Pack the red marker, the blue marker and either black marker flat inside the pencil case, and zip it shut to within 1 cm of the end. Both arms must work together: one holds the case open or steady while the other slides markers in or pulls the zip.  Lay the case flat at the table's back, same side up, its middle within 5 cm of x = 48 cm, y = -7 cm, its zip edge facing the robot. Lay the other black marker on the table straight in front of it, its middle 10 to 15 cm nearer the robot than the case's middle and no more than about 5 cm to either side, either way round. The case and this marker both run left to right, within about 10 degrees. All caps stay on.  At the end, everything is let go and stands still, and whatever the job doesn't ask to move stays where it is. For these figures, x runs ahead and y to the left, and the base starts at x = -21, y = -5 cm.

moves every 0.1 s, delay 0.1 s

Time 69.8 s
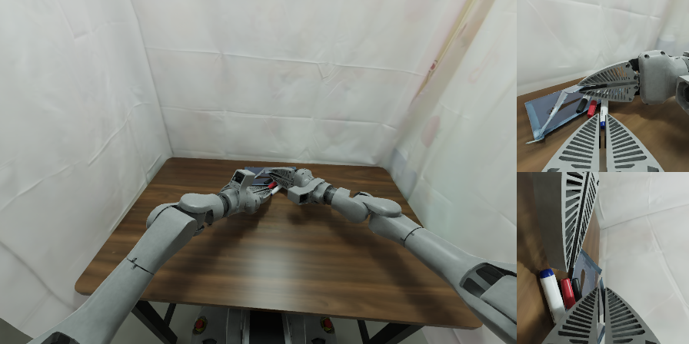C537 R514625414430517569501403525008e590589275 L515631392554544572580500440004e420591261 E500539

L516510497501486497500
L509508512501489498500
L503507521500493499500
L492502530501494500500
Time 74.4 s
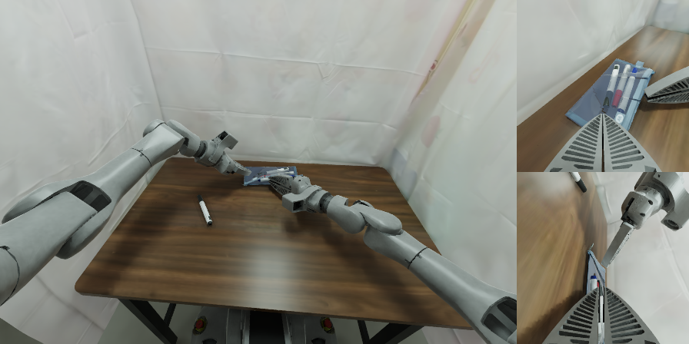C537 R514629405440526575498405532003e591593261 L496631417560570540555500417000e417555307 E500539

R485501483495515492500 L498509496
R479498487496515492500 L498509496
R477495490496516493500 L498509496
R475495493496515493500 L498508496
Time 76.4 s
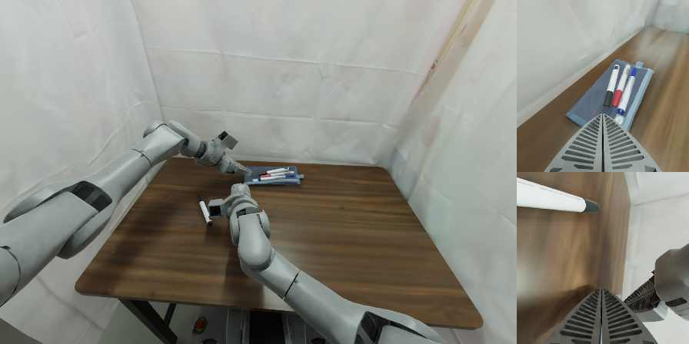C537 R480635400480545587489411544000e547596259 L496631418560569540555500417000e417555307 E500539

R500499509 L498508496
R500499507 L498508496
R500498505 L498508496
R500498503 L498508496
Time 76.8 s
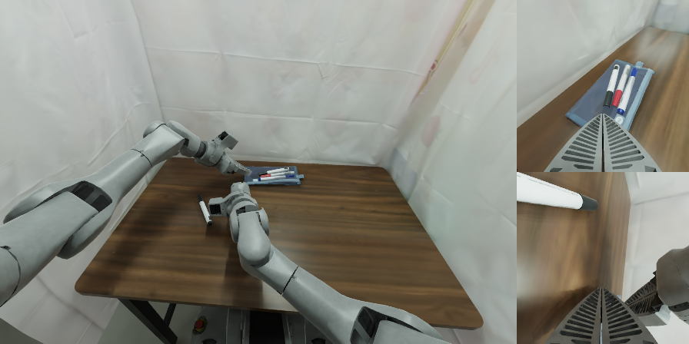C537 R480635402480545587489411544000e546596260 L496631418560569540555500417000e417555307 E500539

R501498503 L498508496
R501499503 L498508496
R501499503 L498508496
R500499502 L498508496
L498509496
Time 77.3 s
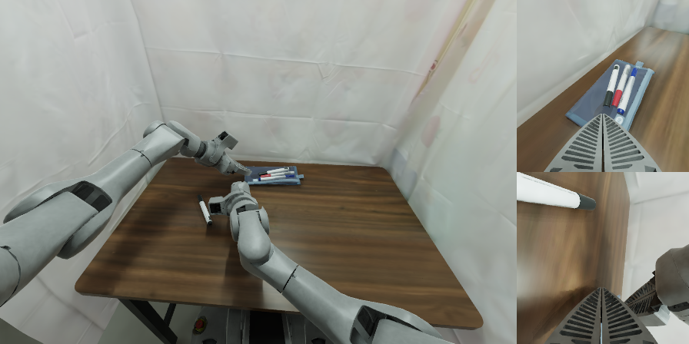C537 R480635403480545587490411544000e546596260 L496631418560569540555500417000e417555307 E500539

L498508496
L498508496
L498508496
L497508496
L498508496
L498508496
R506500504 L498508496
R512500508 L498508496
R520499507500502500500 L497508496
R524499503500503500500 L498508496
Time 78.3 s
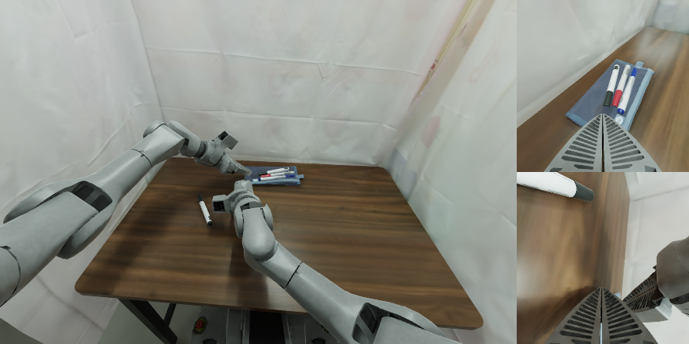C537 R483635405480545587490411544000e547596261 L496631418560569540555500417000e417555307 E500539

R530501500500504500500 L498508496
R535502500500505500500 L498508496
R538502499500506500500 L498508496
R540502499500506500500 L498508496
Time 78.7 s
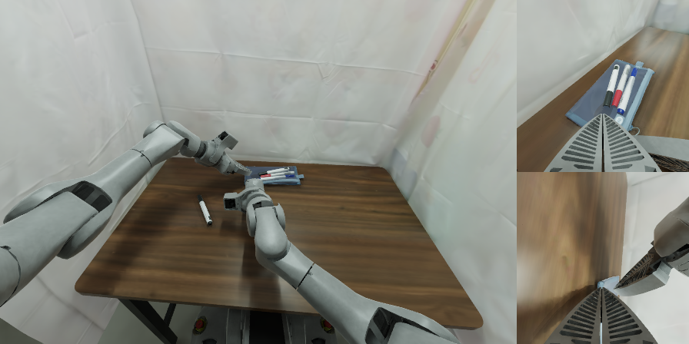C537 R494634406485545588493411544000e552597260 L496631418560569540555500417000e417555307 E500539

R530502498500504499500 L498508496
R530503498499504499500 L497508496
R536502499499505500500 L497508496
R533501499500505500500 L498508496
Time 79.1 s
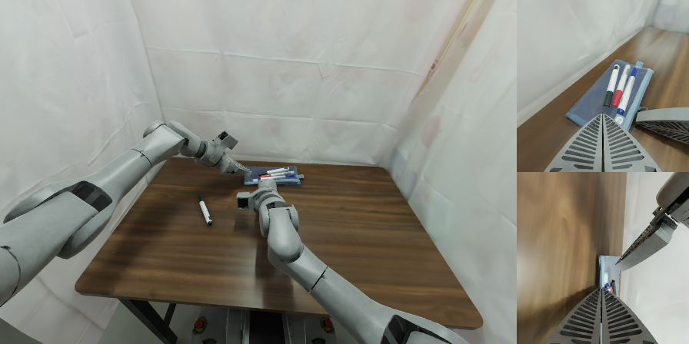C537 R506634406490545589496411545000e556598257 L496631418560569540555500417000e417555307 E500539

R532502498500505500500 L498508496
R536502498500506500500 L497509496
R533502499500505500500 L498508496
R532502498500505500500 L498508496
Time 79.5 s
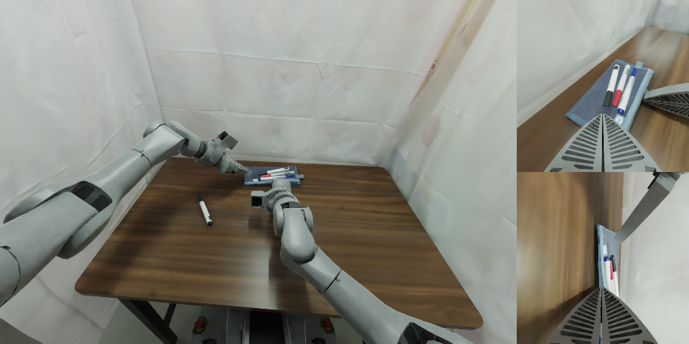C537 R519634406496545589499411545000e560599255 L496631418560569540555500417000e417555307 E500539

R536502498500505500500 L497509496
R527502498499504500500 L497508496
R519502498 L498508496
R517501498 L498509496
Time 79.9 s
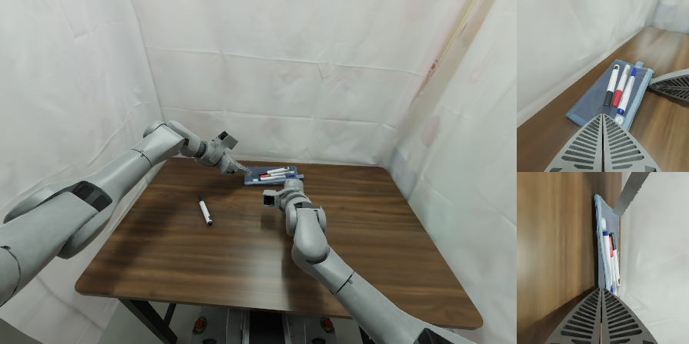C537 R530635407500545589501411545000e563599253 L496631418560569540555500417000e417555307 E500539

R512501498 L497509496
R504501498 L497508496
R499498489 L497508496
R496494480500501500500 L497508496
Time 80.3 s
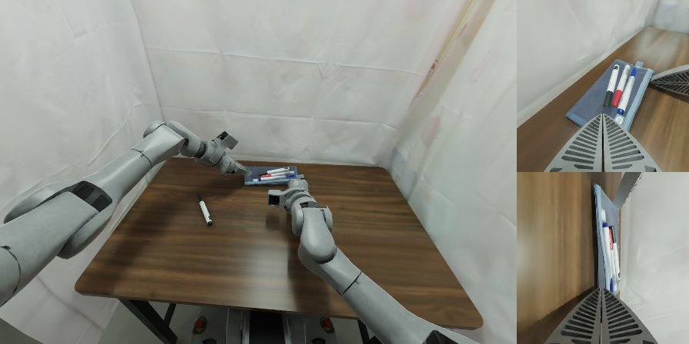C537 R534634406501545589501411545000e566599252 L496631418560569540555500417000e417555307 E500539

R505483471501503499500 L496493494499499501500
R514475466500504500500 L495478493500498501500
R524479476501505500500 L492481489501494500532
R530486487503505500500 L490494483502491499532
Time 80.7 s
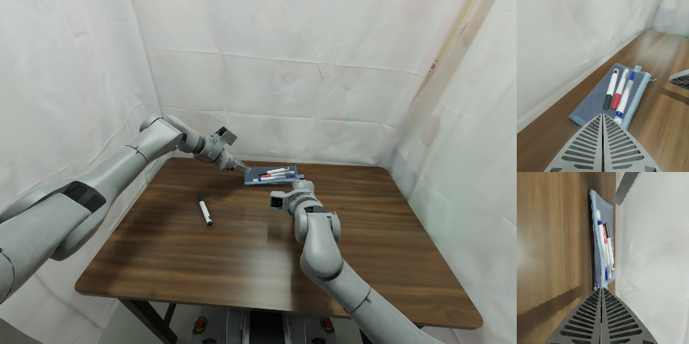C537 R538626396505544590503410544000e568600245 L495625417559569542557501418005e414556304 E500539

R536489492503505499500 L490505476502490499522
R522494495502503499500 L494509481500494500500
R521494496502503500500 L495510479500494500500
R530490497503504500500 L490504480502490499500
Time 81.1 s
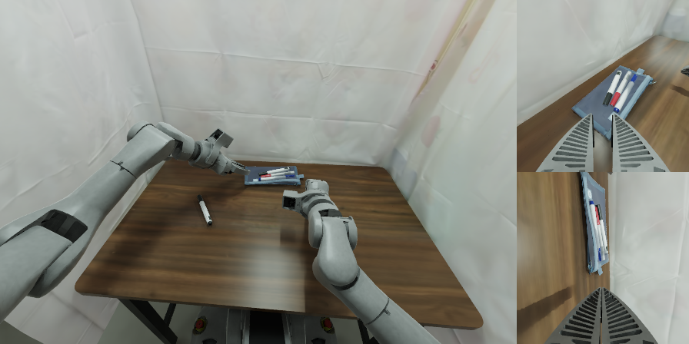C537 R548622394510541591505409541000e572599241 L492622412554566552567504426030e409564294 E500539

R536489496504504499500 L491508474502489498500
R523494496502503499500 L497511478500493499500
R508500496 L495510473501491498500
R501500498 L487503470504485497500
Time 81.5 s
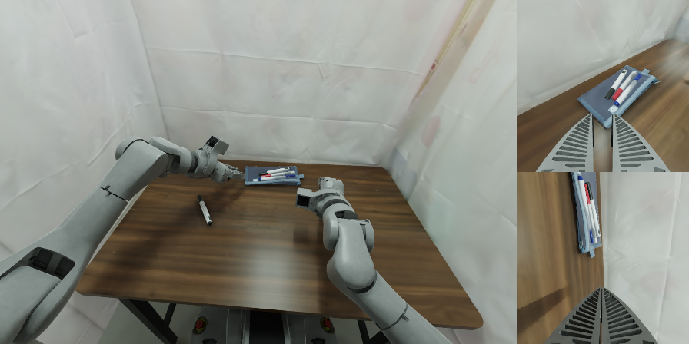C537 R559619393514537592506407537000e576599238 L487621407547562562577506436030e408574281 E500539

L489509460503483497500
L491511458503483497500
L488508460504482497500
L488507461504482496500
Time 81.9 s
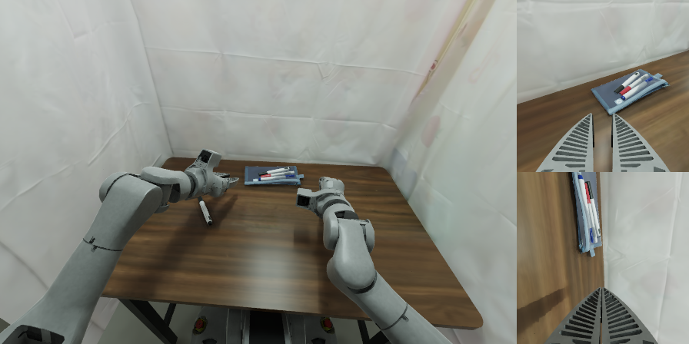C537 R559619393515537592506407537000e576599238 L480620396532555577590507458030e415588260 E500539

L487508462504482496500
L486508464505482496500
L488513463505482496500
L486517463505482496500
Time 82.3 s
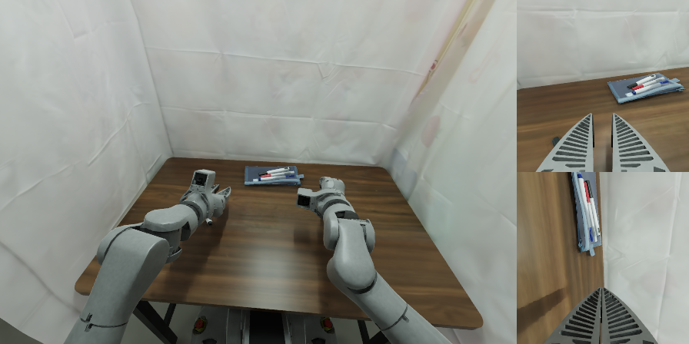C537 R559619393515537592506407537000e576599238 L473621384512547588598506484030e426595236 E500539

L492513476502490497500
L493514478501491498500
L490512479503489499500
L492515477502489498500
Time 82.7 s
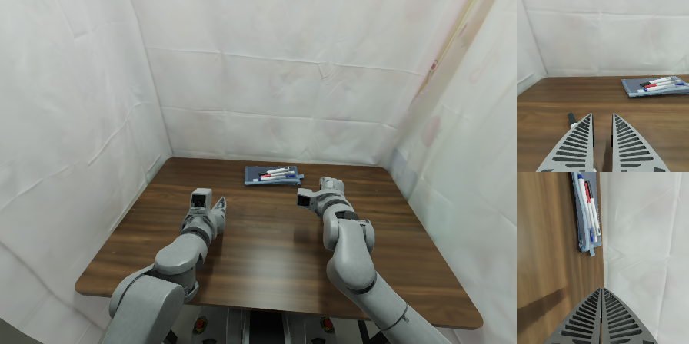C537 R559619393515537592506407537000e576599238 L469624375497541591600503502031e434594219 E500539

L495511485501494498500
L497509488501495499500
L495508488501494499500
L497508488501495499500
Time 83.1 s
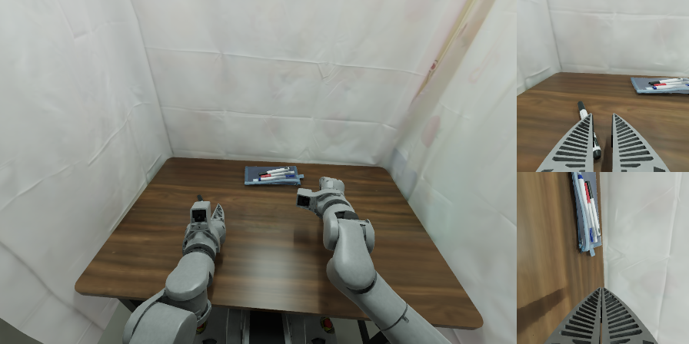C537 R559619393515537592506407537000e576599238 L466627370488538592599501512031e438592212 E500539

L497506490501496499500
L498506492501496499500
L498505493501497500500
L499505493500497500500
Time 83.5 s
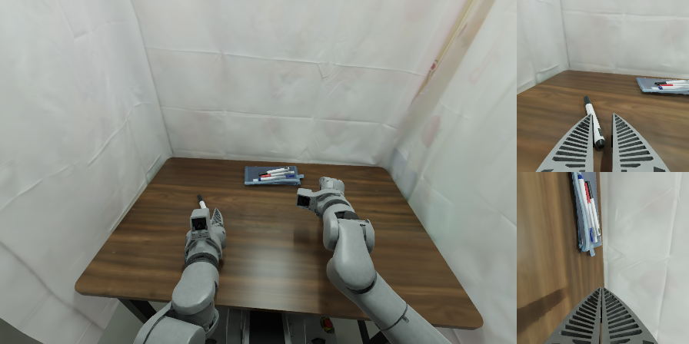C537 R559619393515537592506407537000e576599238 L464629367483536592598499518031e441591209 E500539

L499505493
L499505493500497500500
L499504494
L501503496
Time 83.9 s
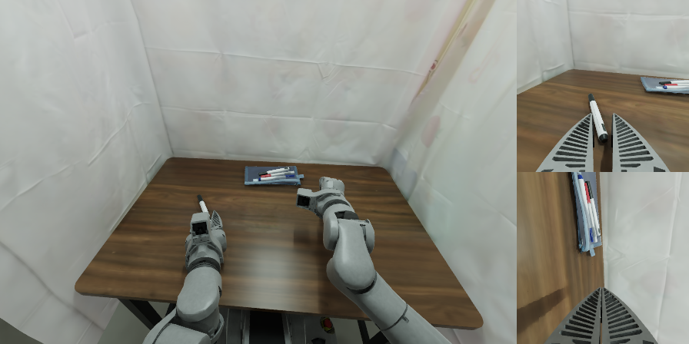C537 R559619393515537592506407537000e576599238 L463630365480536591597499522031e442591208 E500539

L501502498
L501501499
hold
L501501499
L501501499
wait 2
L500510499
L500520499
L494515497
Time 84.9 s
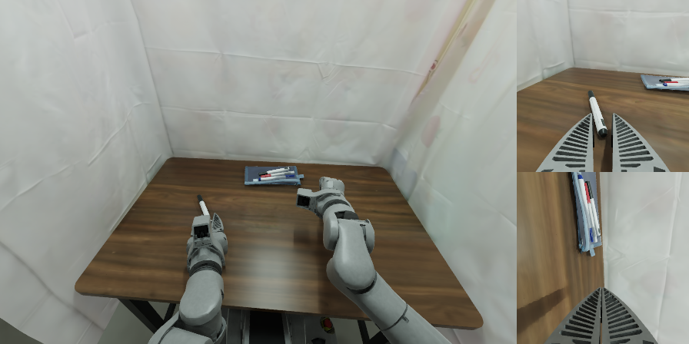C537 R559619392515537592506407537000e576599238 L463633364479536591597499523031e443590207 E500539

L488506496501499499500
L486502494501498499500
L486502493500497499500
L491500497498499499500
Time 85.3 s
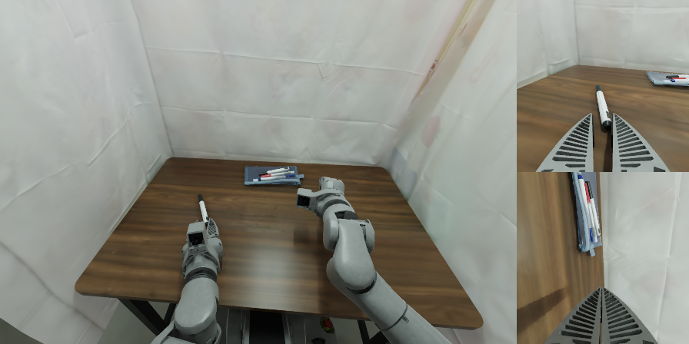C537 R559619392515537592506407537000e576599238 L459636362477536591597499525031e442590206 E500539

L495499501495501499500
L500498505495502499495
L502498508496502499495
L501499511
